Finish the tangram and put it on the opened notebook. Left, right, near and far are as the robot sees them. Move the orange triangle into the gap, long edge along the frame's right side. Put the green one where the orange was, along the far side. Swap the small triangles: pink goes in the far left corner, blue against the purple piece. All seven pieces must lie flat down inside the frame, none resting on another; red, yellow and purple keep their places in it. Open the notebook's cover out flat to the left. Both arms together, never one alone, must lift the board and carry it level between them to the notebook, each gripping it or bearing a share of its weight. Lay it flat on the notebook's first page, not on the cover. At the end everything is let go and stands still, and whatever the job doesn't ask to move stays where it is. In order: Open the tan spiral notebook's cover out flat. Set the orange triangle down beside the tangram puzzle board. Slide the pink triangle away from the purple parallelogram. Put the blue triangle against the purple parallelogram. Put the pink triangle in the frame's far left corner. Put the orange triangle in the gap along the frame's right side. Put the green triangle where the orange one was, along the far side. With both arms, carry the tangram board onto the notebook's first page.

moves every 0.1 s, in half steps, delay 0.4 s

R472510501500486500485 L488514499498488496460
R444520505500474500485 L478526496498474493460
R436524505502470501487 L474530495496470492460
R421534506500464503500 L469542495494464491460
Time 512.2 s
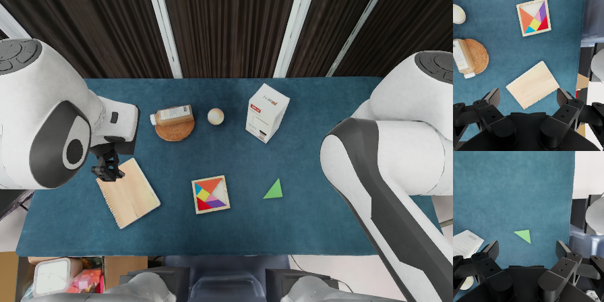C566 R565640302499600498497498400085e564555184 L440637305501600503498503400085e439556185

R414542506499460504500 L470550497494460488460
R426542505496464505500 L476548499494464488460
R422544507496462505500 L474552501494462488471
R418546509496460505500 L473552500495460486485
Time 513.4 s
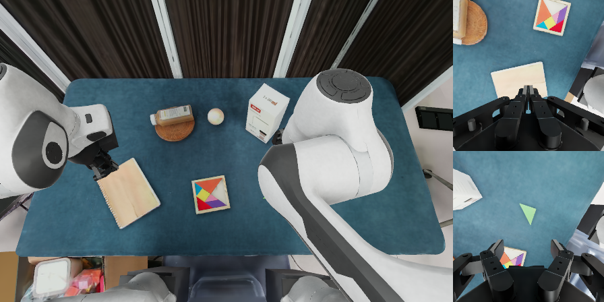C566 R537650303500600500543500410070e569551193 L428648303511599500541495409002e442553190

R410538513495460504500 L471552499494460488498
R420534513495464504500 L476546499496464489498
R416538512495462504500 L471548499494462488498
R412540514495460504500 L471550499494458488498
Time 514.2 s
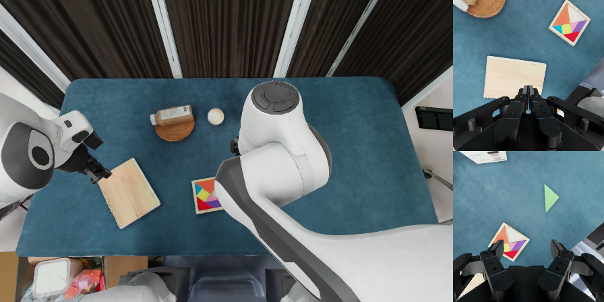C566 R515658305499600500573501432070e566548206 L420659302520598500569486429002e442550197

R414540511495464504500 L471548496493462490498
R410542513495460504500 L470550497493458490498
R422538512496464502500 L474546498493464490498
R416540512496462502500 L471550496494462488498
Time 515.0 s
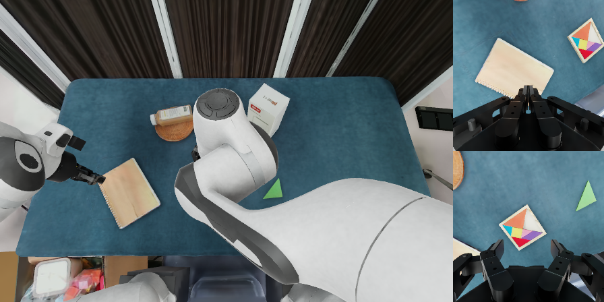C566 R493666306497600499592502462070e558547223 L411669301528596505587476458002e440548207

R425540517500462500500 L471546496494464491498
R421542516500462500500 L466548495492462491498
R415544517498458499500 L465550497493458490498
R425540517498464499500 L470544497492462491498
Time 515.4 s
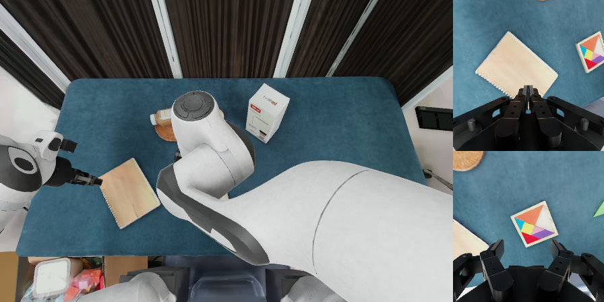C566 R482669306496600498598503479070e553548231 L407674301532594508592471474002e437547212

R418542516500462500500 L465550497492462491498
R414546518500458500500 L461554499492460491498
R425540517500462500500 L464548501492464491498
R418542516500460500500 L461554499492462491498
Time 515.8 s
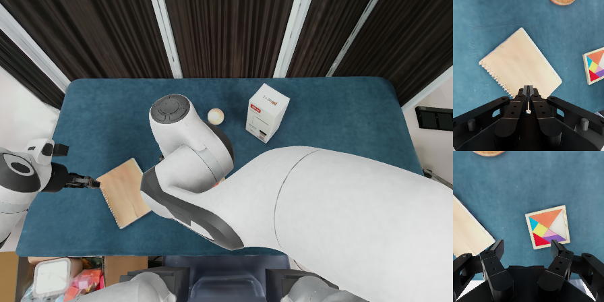C566 R471673307496600497600504497070e548551238 L403679300535593512594466492002e435547217

R412544517500458500500 L458560499491460488498
R424540516500464500500 L461554499492464491498
R418544514500462500500 L458564496492464491498
R414546516498458499500 L454572498492462491498
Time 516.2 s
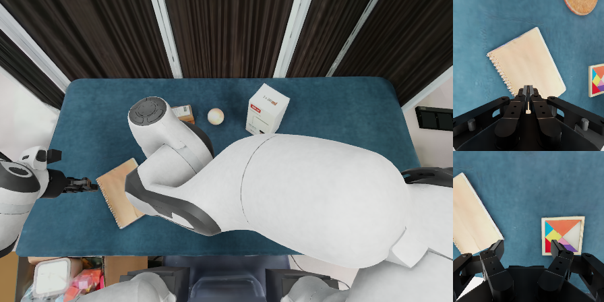C566 R460677308496600497599505516070e542555246 L399685299536592516592462509002e432547223

R425540514498464499500 L460566497493466492498
R420544513498462499500 L455580494492468491498
R419546515500460497500 L452590494492466491498
R429542512500462497500 L455584497492470494498
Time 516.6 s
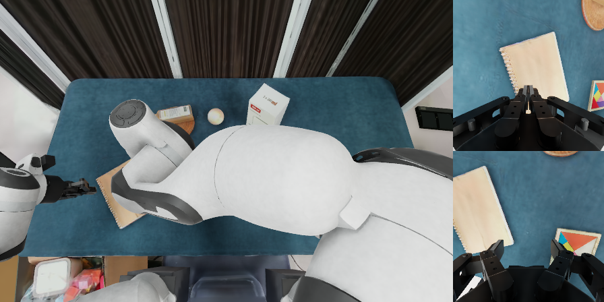C566 R449682309495600497594506534070e536560252 L394691299538590521586457527002e428548232

R426550512500460497500 L464566495492480497498
R423558513500456497500 L477544498494490498498
R439550512498464496500 L486522502
R442558511498462496500 L489510504
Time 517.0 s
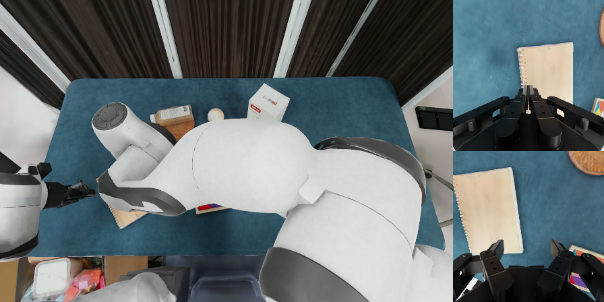C566 R438686310495600496586506550070e530566258 L390700299538589526578454543002e424551242

R449560512500462497500 L492506504
R452560511500464497500 L495506504
R467548508500474497500 L497508500
R472544507500478497500 L498508499
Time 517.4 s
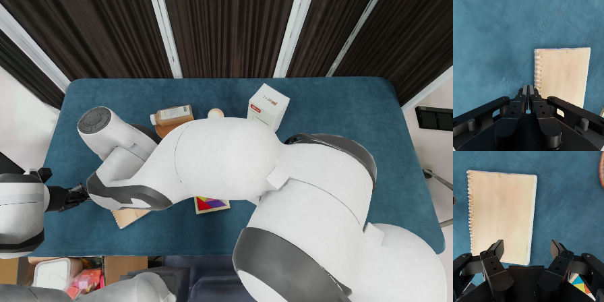C566 R428692311495600496575506565070e524573263 L387706298538589525574455549002e421554250

R478540506500480497500 L498508499
R481536506500480497500 L500506500
R484534505500482497500
R486532505500484497500
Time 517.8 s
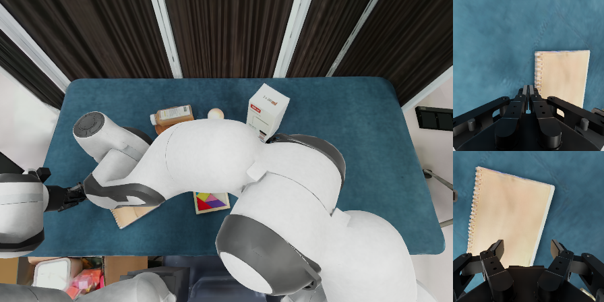C566 R422699311495600495564507577070e519581267 L386706298537589526574454550002e420554250

R486532505500484497500
R486530505500486497500
R486530505500486497500
R488528503500486497500
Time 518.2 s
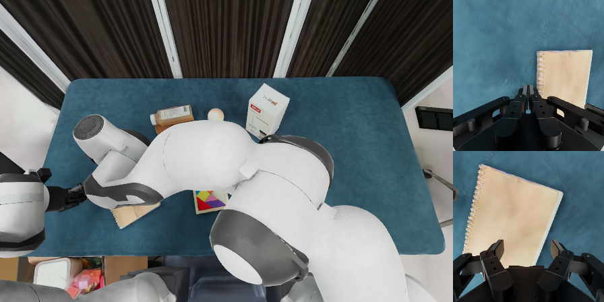C566 R420702312495600495559507581070e518584269 L386707298537589526574455550002e420555251

R490522503501490496500
R493518502501492496500
R496514502501494496500
R498512503500494497500
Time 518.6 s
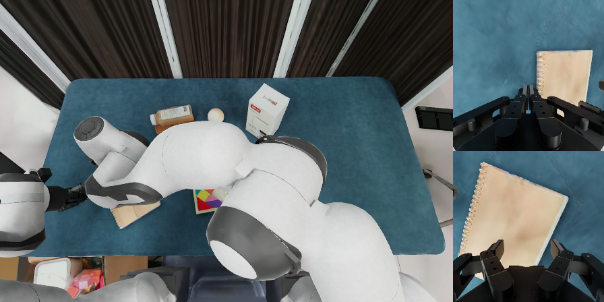C566 R419705312495600494554507584070e516587270 L386707298537589526574455550002e420555251

R499510502
R499510502
R499510502
R497508500
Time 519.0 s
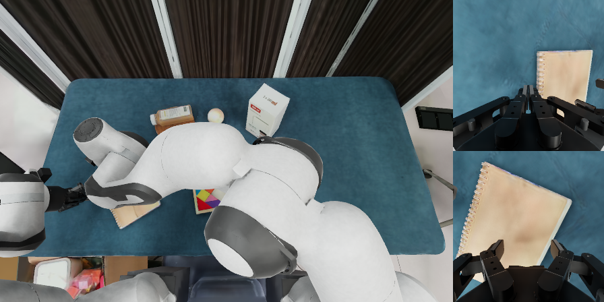C566 R418706312496600495553507585070e516588270 L386707298537589526574455550002e420555251

R497506500
hold
hold
hold
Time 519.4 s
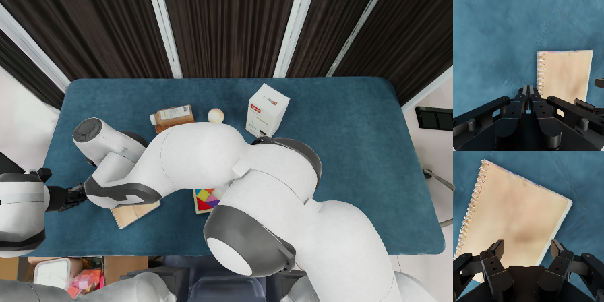C566 R418707312497600494551506586070e515589271 L386707298537589526574455550002e420555251

R503496500
hold
hold
hold
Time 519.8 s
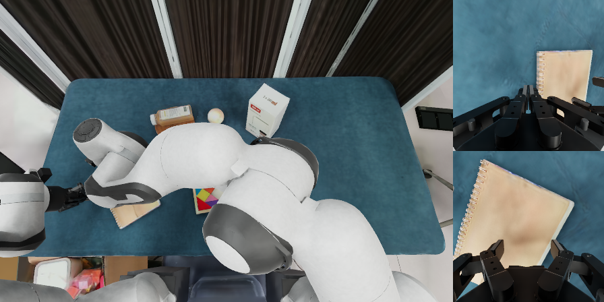C566 R418708313497600494551507586070e515590271 L386707298538589526574454550002e420555251

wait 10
R506500499 L508506499
R510504503 L516514499
R510508503 L514518501
R509510502 L511524498
R504510501 L506524499
R500510500 L501528498
R497510500 L501530498
R497512500 L501532498495502504498
R497514500 L503534500495502504498
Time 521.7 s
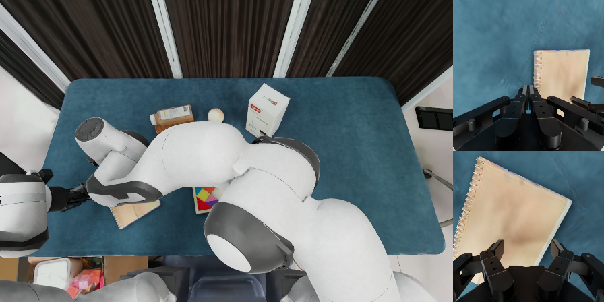C566 R419708313497600494551507586070e515590271 L388708298538588528573453549002e420555251

R496516502 L503534500495502504498
R496518502 L503534502493502502498
R495520504 L505534504492502504498
R494520505 L505534504494502505498
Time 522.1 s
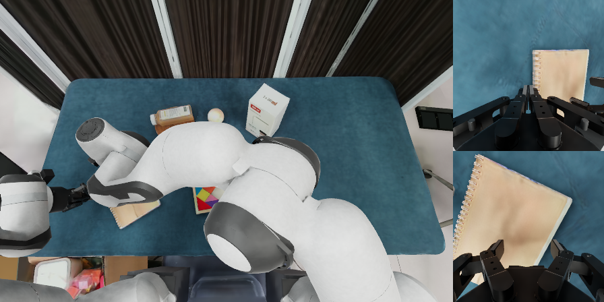C566 R419709313498600494551507586070e515590271 L389708299538588529573452549002e420555251

R494522505 L505532504494502505498
R492524507 L504536501494502505498
R492524507 L502540497492502504498
R491524508 L502540494492502504498
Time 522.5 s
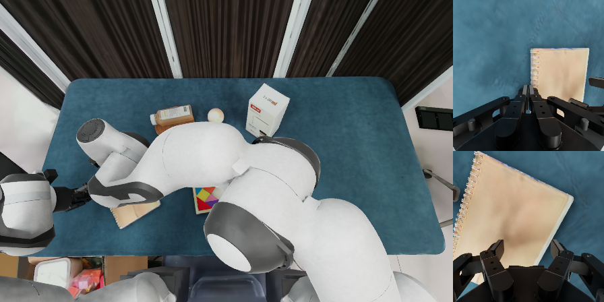C566 R420709312498600493551507586070e515590271 L390709299539587529573452548002e420556253

R491524508 L500542493492502504498
R490524507 L502548491492502504498
R488524509 L503554490492502504498
R488524509 L503554490492502504498
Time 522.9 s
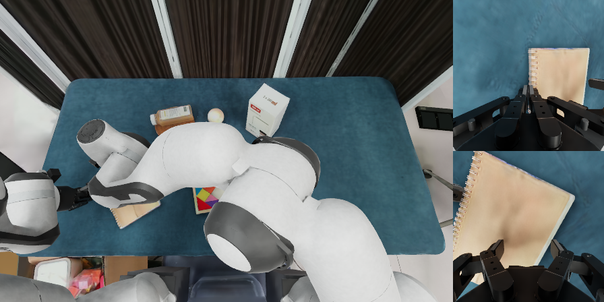C566 R420710312499600493551506586070e515590271 L391711300539587529573452548002e420556254

R488522509 L503554490489502504498
R488522509 L503554490488504503498
R488522509 L503554490486504505498
R487520510 L503554490486504505498
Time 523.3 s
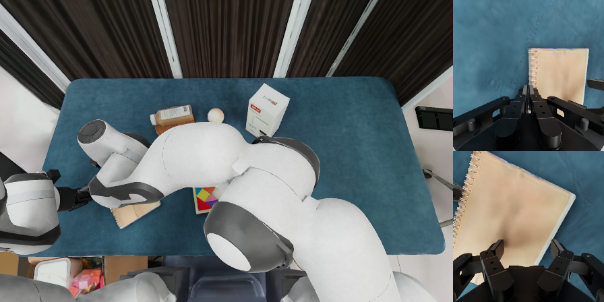C566 R421710312499600493551507586070e515590272 L391711300539587531573451548002e420556254

R490520507 L503554490486504505498
R491516506 L503554490486504505498
R489512504 L503554490486504505498
R489510504 L503554490486504505498
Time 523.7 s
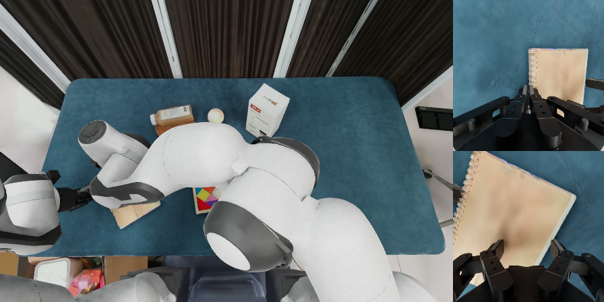C566 R420711312498600493550507586070e515591272 L391711300539587532572450548002e420556253

R489510504 L503554490486504505498
R486510499 L504554491486504505498
R482508494 L506554492486504505498
R478508489 L508554493486504505498
R474506485 L509552494486504505498
R473504483 L512552497486504505498
R474504481 L514552498486504505498
R476500479 L516552499486504505498
R476496479 L517550500486504505498
R477490478 L517550500486504505498
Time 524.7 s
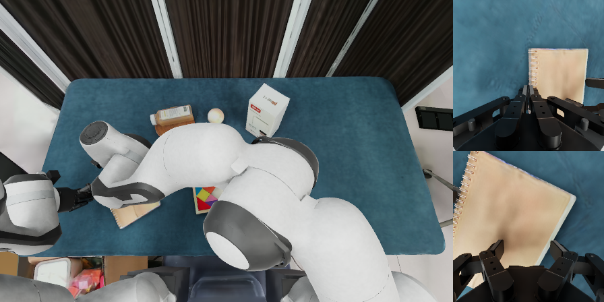C566 R420712312498600494550506586071e515591272 L391711300539587532572450548002e420556253

R478484476 L517550500486504505498
R481476476 L517550500486504505498
R483470475 L517550500486504505498
R486470475502508507500 L517550500488504503498
R487468473506514512500 L517550500488504503498
R486466472508520516500 L517550500488504503498
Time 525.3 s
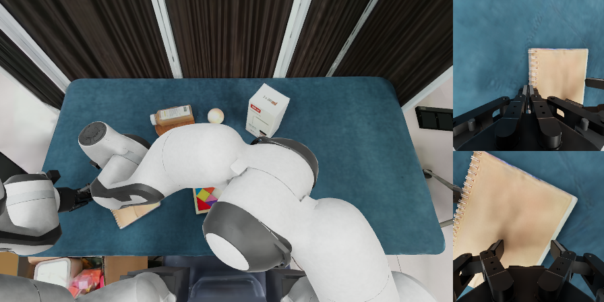C566 R420711312498600494550506586071e515591272 L391711300538587532572450548002e420556253

R490466470510522520500 L517550500488504503498
R487466470510524520500 L517550500488504503498
R487466470510524520500 L517550500488504503498
R487468470508524519500 L517550500488504503498
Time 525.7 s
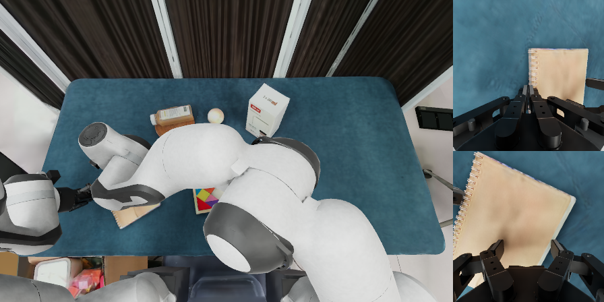C566 R419711312495600496552506585071e516589271 L391711300538587532573450548002e420556253

R487470470510524517500 L517550500488504503498
R487472470510526517500 L517550500488504503498
R487472470509526514500 L517550500488504503498
R487472470509526514500 L517550500488504503498
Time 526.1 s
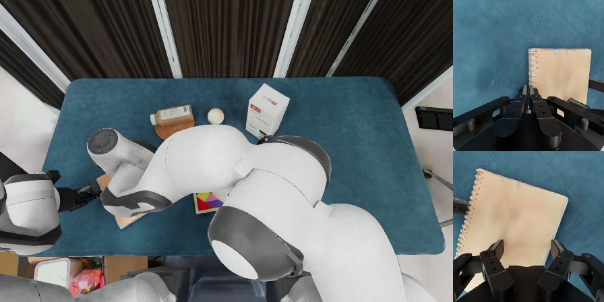C566 R418709312485599502560507579071e517585269 L391711300538587532573450548002e420556253

R487472470509526514500 L517550500488504503498
R486472472508528513500 L517550500488504503498
R486470472505528514500 L517550500488504503498
R486470472503530512500 L517550500488504503498
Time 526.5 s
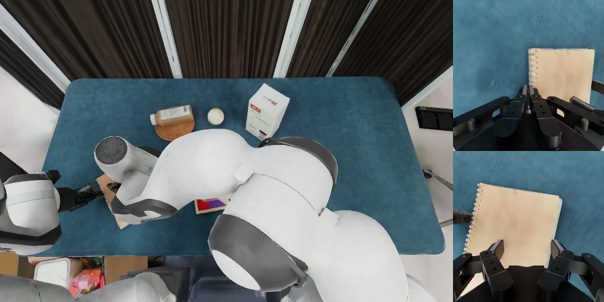C566 R417707313477597509568509572071e517582267 L391711300538587532573450548002e420556253

R486468472503530512500 L517550500488504503498
R486460472493530520500 L517550500488504503498
R486450472484530528500 L517550500488504503498
R487444470476522539500 L517550500488504503498
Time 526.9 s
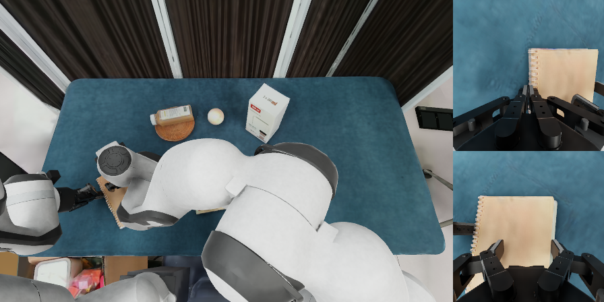C566 R416705313473595517576511564071e516580263 L391711300538587532573450548002e420556253

R488440469469516545500 L517550500488504503498
R489440467467508548500 L517550500488504503498
R491444466467504548500 L517550500488504503498
R493464470475502534500 L517550500488504503498
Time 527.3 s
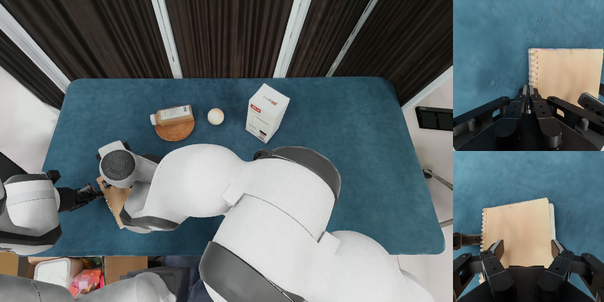C566 R415702314466592520582519554071e517579262 L391711300538587532572450548002e420556253

R490476473475500531500 L517550500488504503498
R485486476474498528500 L517550500488504503498
R483488480475498524500 L517550500486504505498
R482488484477494518500 L517550500486504505498
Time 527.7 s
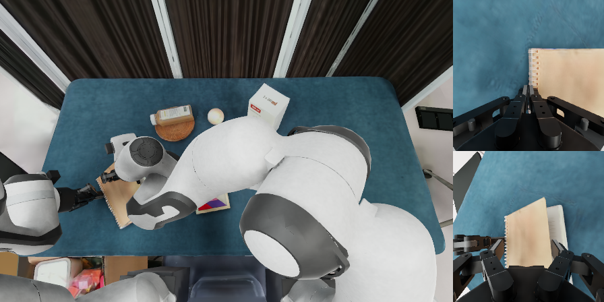C566 R414692312447584509577544546071e529578272 L391711300538587532572450548002e420556253

R482490484478490513500 L517550500486506505498
R480490480478486509500 L517550500486506505498
R478490483478484506500 L517550500488506503498
R478490486481486506500 L517550500488506503498
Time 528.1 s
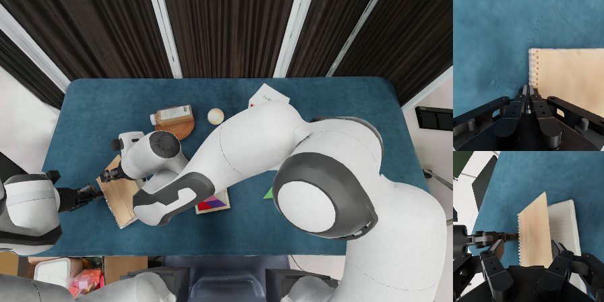C566 R413689310437577501570558542071e539582281 L391711300538587532572450548002e420556253

R482494491486490505500 L517550500488506503498
R485498494490494503500 L517550500488506503498
R488502493493496502500 L517550500488506503498
R490502493494496501500 L517550500488506503498
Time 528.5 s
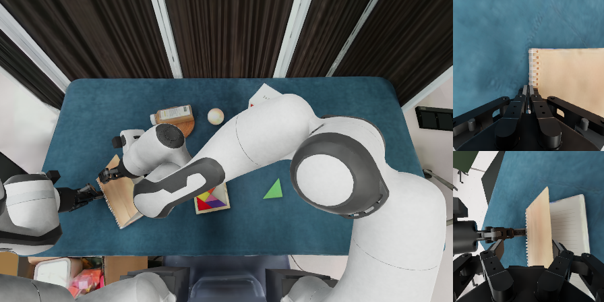C566 R412687308434574491566564540071e545587287 L391711300538587532572450548002e420556253

R492500494494496501500 L517550500488506503498
R492500494496496499500 L517550500488506503498
R494500495 L517550500488506503498
R497500498 L517550500488506503498
